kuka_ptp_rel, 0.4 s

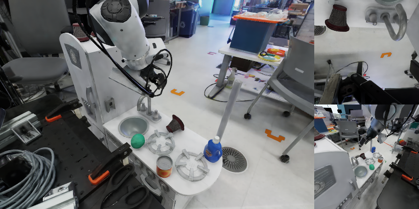R joints 40 47 -30 -113 124 157 -105, 636 85 276, 53 22 -82, -22 97 12, 79. Camera 232 -334 595, 59 56 -59, 70 -71 3

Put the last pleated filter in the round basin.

PTP_REL {A1 -1.87, A2 6.32, A3 -0.03, A4 2.85, A5 6.82, A6 -2.53, A7 -2.34}
GRIP(78.3)
